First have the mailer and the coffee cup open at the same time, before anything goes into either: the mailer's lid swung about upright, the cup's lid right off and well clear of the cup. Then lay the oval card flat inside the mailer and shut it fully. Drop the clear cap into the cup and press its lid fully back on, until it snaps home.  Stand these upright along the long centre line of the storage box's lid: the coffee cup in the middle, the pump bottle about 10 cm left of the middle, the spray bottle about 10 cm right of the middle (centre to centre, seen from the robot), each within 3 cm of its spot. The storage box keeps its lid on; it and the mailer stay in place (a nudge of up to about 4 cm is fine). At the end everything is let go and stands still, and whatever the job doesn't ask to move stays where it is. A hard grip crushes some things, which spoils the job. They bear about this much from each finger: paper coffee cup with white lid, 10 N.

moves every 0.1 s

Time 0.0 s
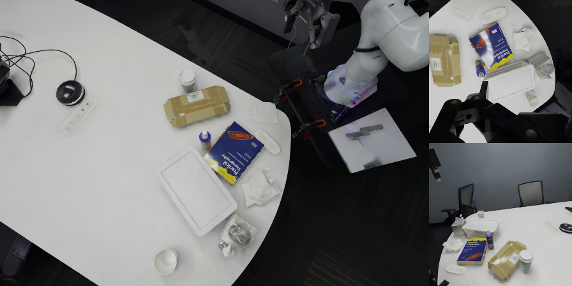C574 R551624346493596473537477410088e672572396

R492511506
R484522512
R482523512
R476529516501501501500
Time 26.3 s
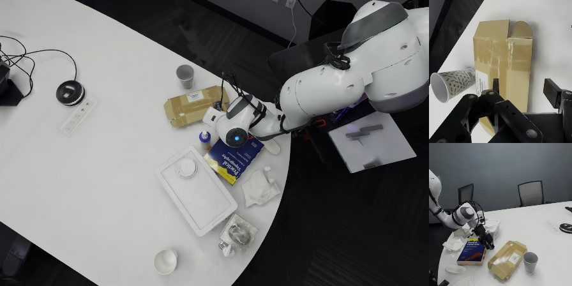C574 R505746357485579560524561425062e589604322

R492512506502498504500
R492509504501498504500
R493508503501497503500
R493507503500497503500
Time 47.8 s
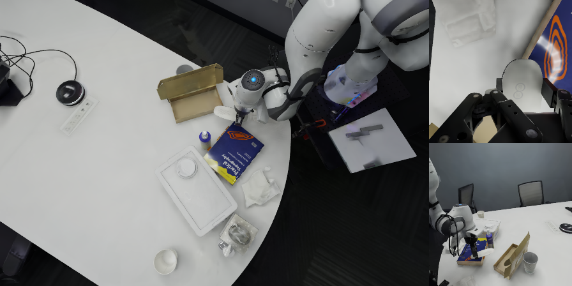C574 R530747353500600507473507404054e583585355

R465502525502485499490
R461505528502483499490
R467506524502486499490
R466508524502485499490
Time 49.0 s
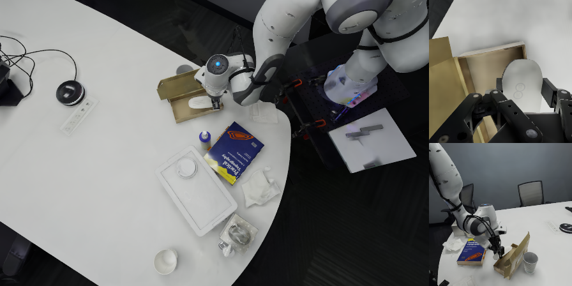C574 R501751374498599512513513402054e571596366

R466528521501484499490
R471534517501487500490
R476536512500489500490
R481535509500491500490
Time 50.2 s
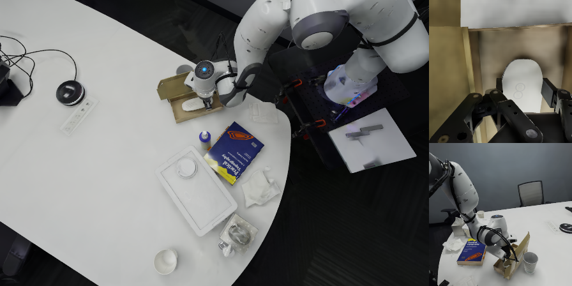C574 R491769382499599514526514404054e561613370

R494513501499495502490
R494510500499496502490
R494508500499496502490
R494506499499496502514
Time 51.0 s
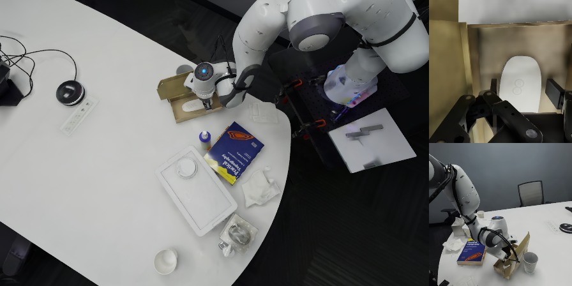C574 R491771382498599514528514405067e560616370

R497503500499498502500
R498502500
hold
hold
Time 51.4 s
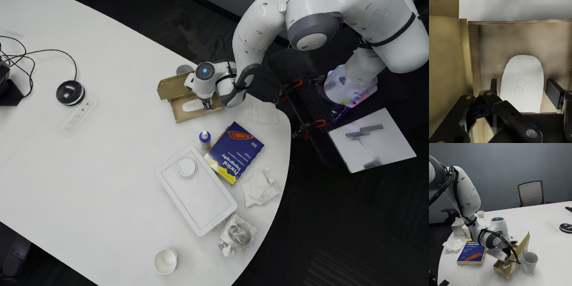C574 R490772382497599513529514405067e560616371

hold
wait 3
R501482500
R501464499499500500500
R502441498498500499500
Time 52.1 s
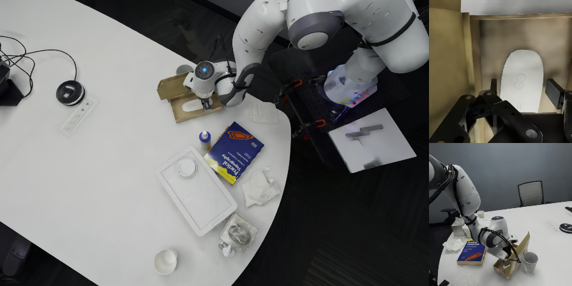C574 R488769381495599513529514405067e561614372

R506422498497500498500
R512411499496500496500
R516430500497501495500
R519430499497501495500
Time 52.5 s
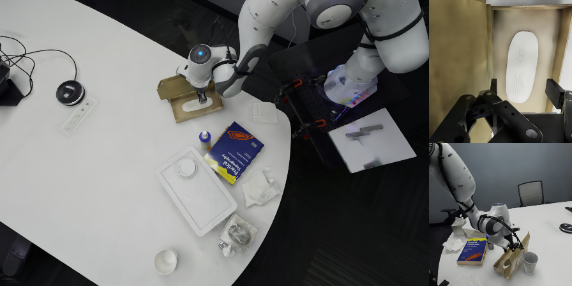C574 R484749382494599511530512405067e567600375

R519430499496501495500
R517425499495501494500
R510421504494501494500
R504421509494501495500
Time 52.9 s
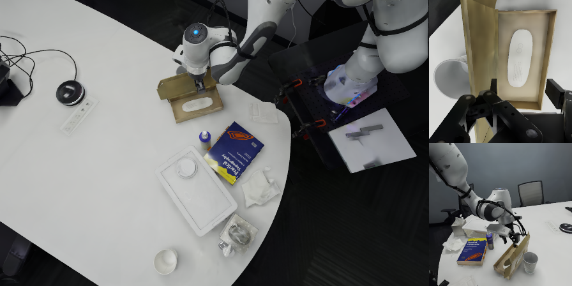C574 R483729383496600508530509405067e575589378

R496437515494501495500
R488454518494501495500
R492475511495501496500
R490496508495501496500
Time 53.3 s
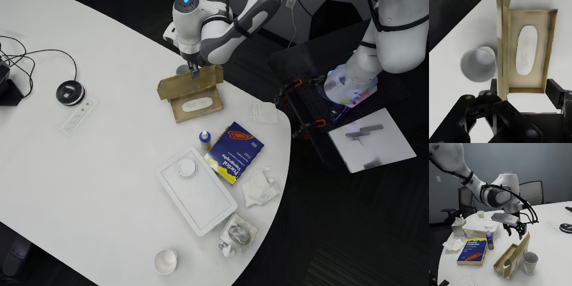C574 R479714390496600505530506405067e580584381

R489510506495501495500
R491519502495501495500
R493523499495501496500
R497524495496501496500
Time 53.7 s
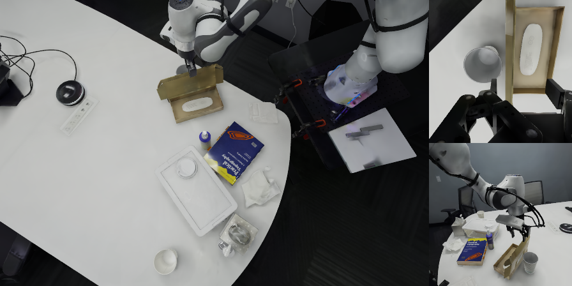C574 R476718393498600503530504405067e577588383

R499523493496501497500
R500528492497501498500
R499535492497501499500
R502532482497501499500
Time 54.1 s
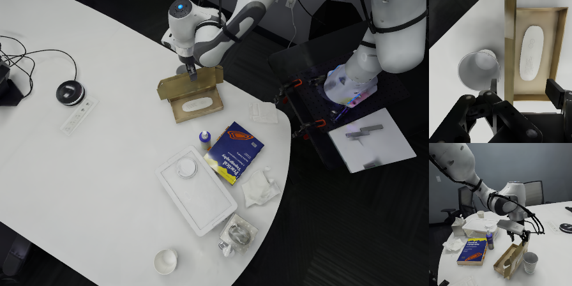C574 R477726393500600502530502405067e574592383

R504527472497501500500
R508519460
R511512452
R513507455499503500500
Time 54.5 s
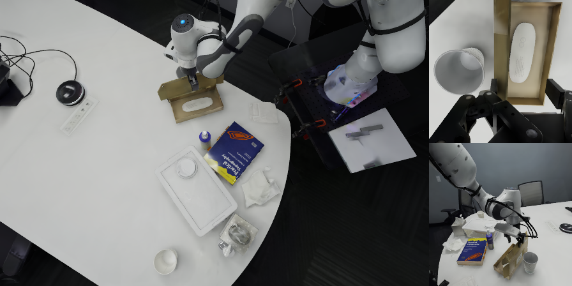C574 R478733384500600501533501405067e571595381

R516510455499504499500
R518514457499504499500
R517514464499504500500
R517521465499504500500
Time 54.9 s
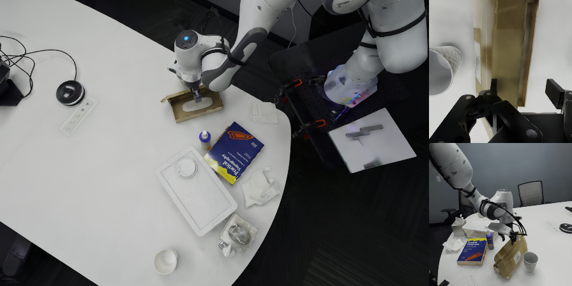C574 R481736372500600500533500406067e571595377

R517528466499505500500
R515527470500505499500
R513533472500505499500
R511538475500504500500
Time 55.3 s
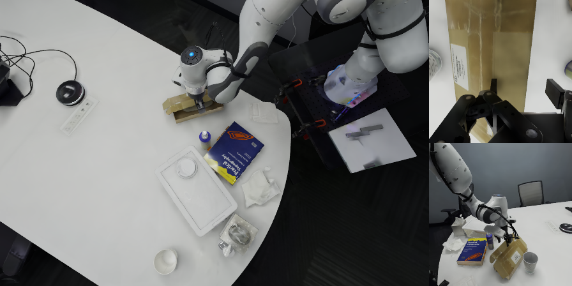C574 R485744363500600500533500406067e568599373

R509535480500504500500
R507537484500504500500
R505537487501504500500
R501530491501504500500
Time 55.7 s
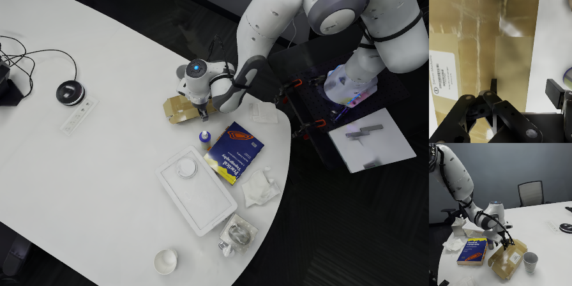C574 R487755359500600499533499406067e565604371

R499523494501504500500
R498517497501504500500
R497513499501504500500
R498511499501504500500
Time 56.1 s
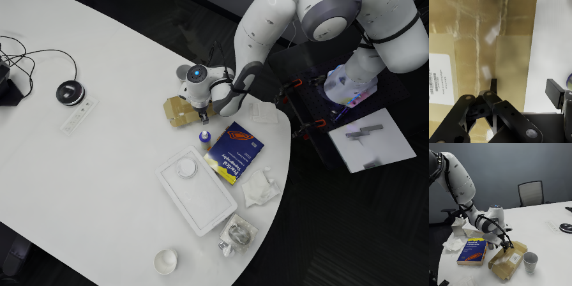C574 R487759358501600499533499406067e563608370

R498512500501504500500
R499512500501504500500
R500512500501504500500
R500512499501504500500
R500512499501504500500
R500499500501504500500
R500487500501504500500
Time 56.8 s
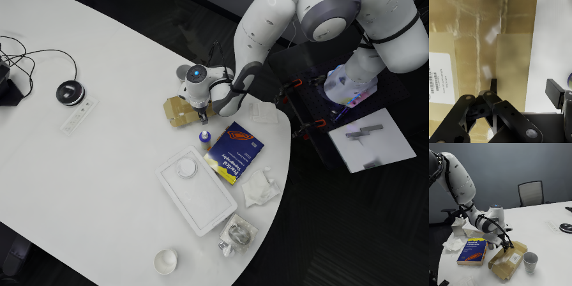C574 R487759358500600499532499405067e563608370

R501474499501503500500
R501462499501503500500
R504464499501503499500
R509471500501503498500
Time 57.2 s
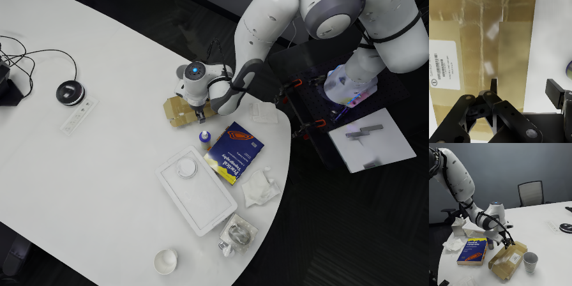C574 R483754357497600499532500405067e564606370

R514480501502503497500
R516487501502503496500
R516490501502503496500
R515490501501503496500
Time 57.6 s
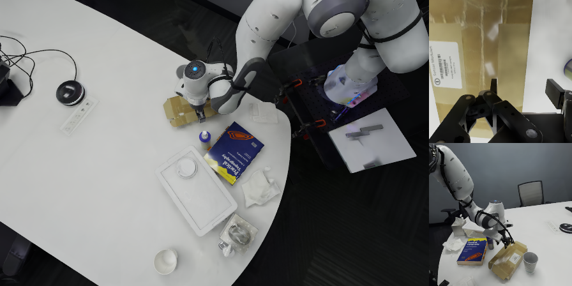C574 R484753357498600499531500405067e565604370

R512489500501502497500
R508490500
R505493501
R502498501
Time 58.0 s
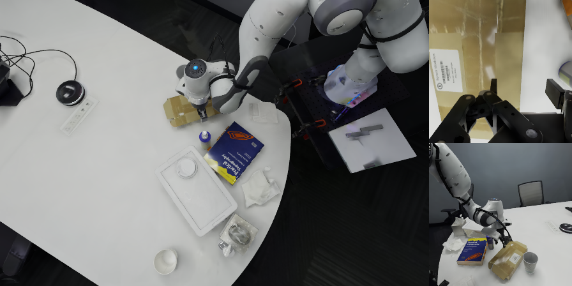C574 R487749357500600500529500404067e567601369

hold
R499503500
R498503499
R497503499
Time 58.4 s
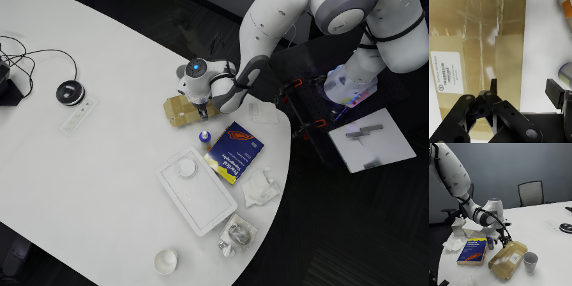C574 R488749358501600500529500404067e568600368

R497503499
R497503499
R497503499
R497503499
R497503499
R505496493499499501500
R512488488499497501500
R524487479499496502484
R535486473498495502484
R538486474498496503487
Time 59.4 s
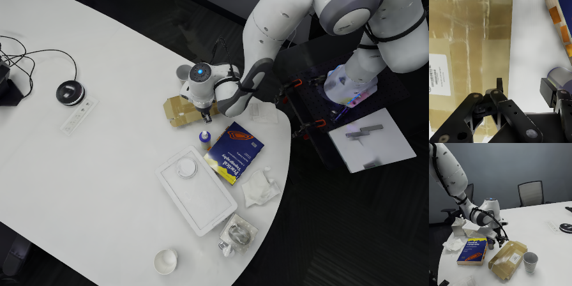C574 R492749352501600500533499405052e569598367

R542488474498494504500
R543489474498492505500
R546491473497490505500
R536491481498491504500
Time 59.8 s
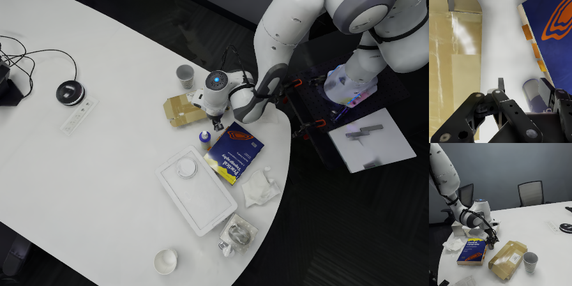C574 R503749343498600497538498408050e572594363

R536491481498491504500
R536492481498491505500
R540493477498490505500
R534493482499491504500
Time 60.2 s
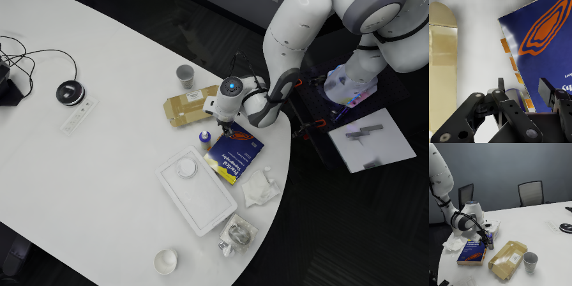C574 R513750336496600496544498410050e575592361

R535492480499491504500
R535492478499492504500
R539493476498492505500
R532492482499494504500
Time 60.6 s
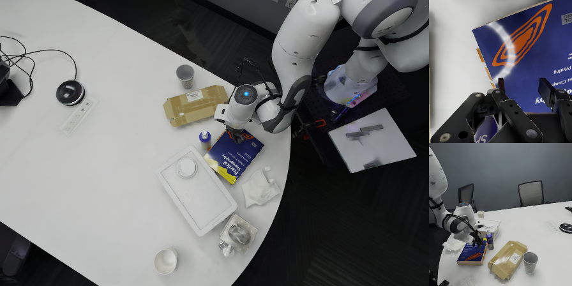C574 R522751329495600494551498414050e577591357

R533493481499494504500
R534493481499494504500
R537493478498493505500
R531493483498494504500
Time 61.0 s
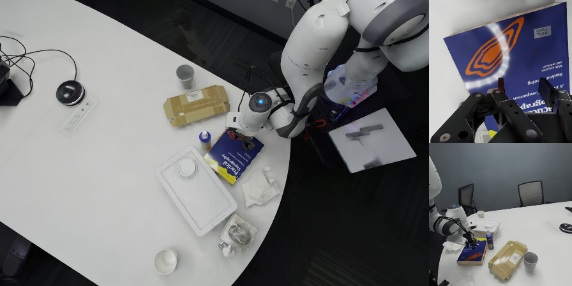C574 R532752322493599492556498417050e579591351

R532493482498494504500
R533494481498494504500
R536495478498493505500
R530494482498494504500
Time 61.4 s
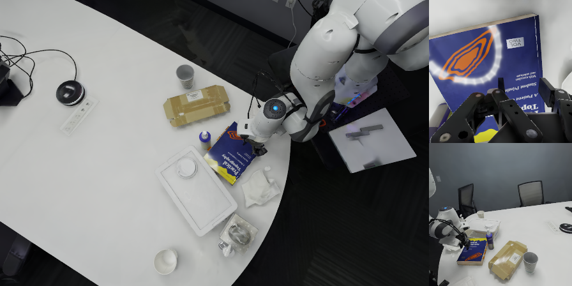C574 R541753315491599491561498421050e582591346

R531497481498493504500
R531499480497491505500
R534502477497489506500
R528503482497491505500
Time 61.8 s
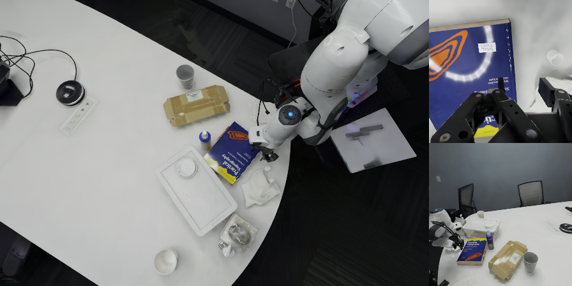C574 R550753308489599488568499427050e585591340

R528507482498494504500
R525509484498497503500
R523510484499498503500
R521509485499499502500
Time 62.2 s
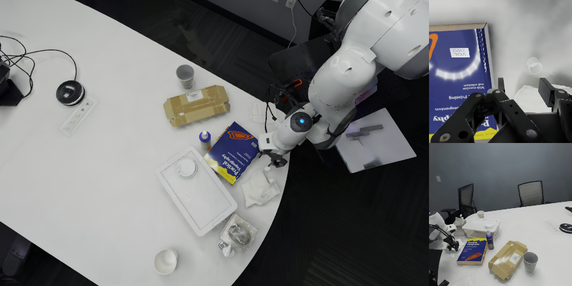C574 R558756302488598487572499430050e587594333

R516507488
R510508491498499502500
R505508493498499503500
R502509495498499502500
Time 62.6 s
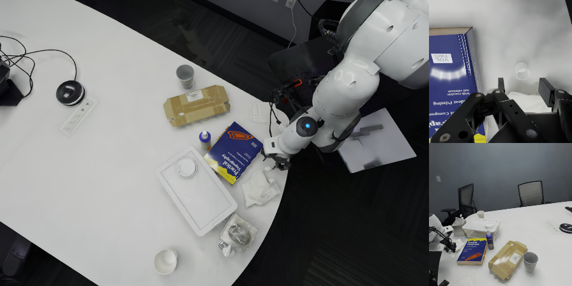C574 R563759300488598487573499431050e589596329

R501510495
R501509494
R501509493498500502500
R502508492498499502500
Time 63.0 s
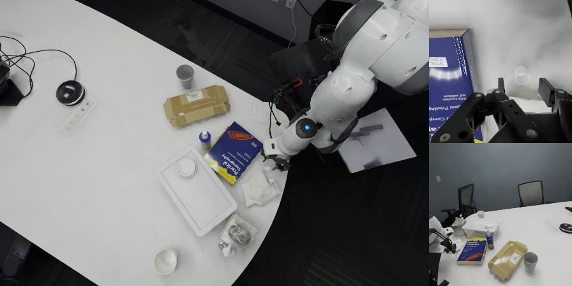C574 R563762299488598487573499432050e588599327

R502507493498500502500
R502504494
R501502495
R500500495
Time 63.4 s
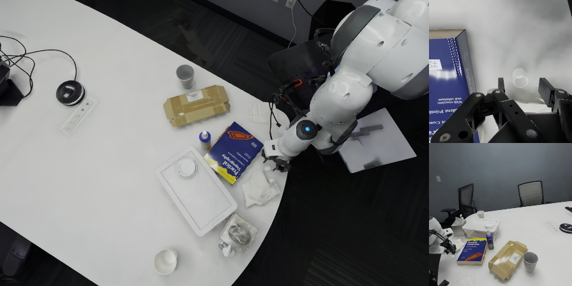C574 R564764299488598486573500432050e588601326

R499499496
R499498496
R499498496
R500499497
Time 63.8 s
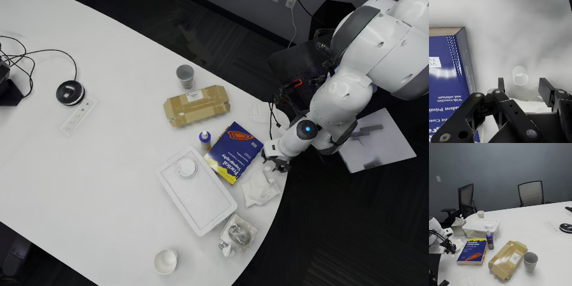C574 R563763298487598485573500432050e588601325

R501500498
hold
hold
hold
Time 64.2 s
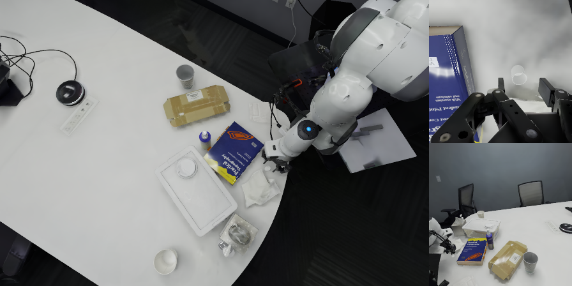C574 R564763297486598485573500432050e588602325

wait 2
R500506499
R499512499
R498516498
R498514497
R497514497
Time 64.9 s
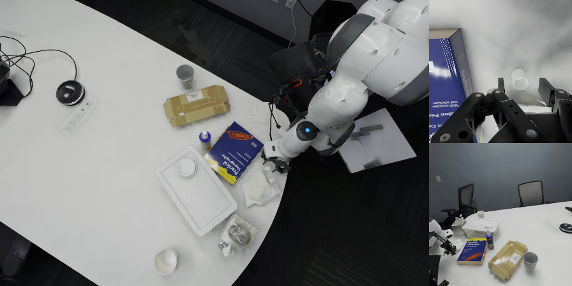C574 R564766298486598485573500432050e587604324

R497513497
R497512497
R497512497
R497512497
